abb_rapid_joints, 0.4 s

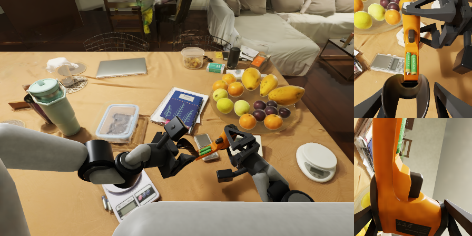R joints 49 18 9 -146 -96 -34 4, 409 -99 153, 86 50 1, -12 20 97, 72. L joints -74 62 -115 -120 49 -16 6, 340 33 174, 42 -77 -49, -88 -47 -2, 50. Torso joints 607. Base. Camera 63 59 591, 70 1 -71, 1 -100 0
T_ROB_R: MoveAbsJ [49.4,17.8,8.7,-146.1,-95.7,-33.5,4.4], vmax, fine, tool0;
T_ROB_R: g_MoveTo 72.3;
T_ROB_L: MoveAbsJ [-74.0,61.8,-114.7,-120.4,48.9,-16.5,5.7], vmax, fine, tool0;
T_ROB_L: g_MoveTo 50.3;
Set_torso [606.8];
Set_base [0.0,0.0,0.0];

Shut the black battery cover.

T_ROB_R: g_MoveTo 31.7;
T_ROB_L: MoveAbsJ [-73.4,61.5,-114.3,-119.6,48.7,-17.4,5.0], vmax, fine, tool0;
T_ROB_L: g_MoveTo 36.5;
